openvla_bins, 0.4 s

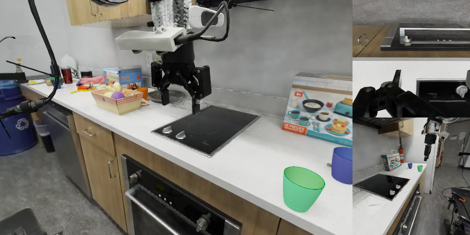R 9 -20 441, 6 89 46, -76 -25 60, 88. Camera 350, -1 -93 -37

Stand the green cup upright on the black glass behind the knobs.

231 172 111 130 137 104 254
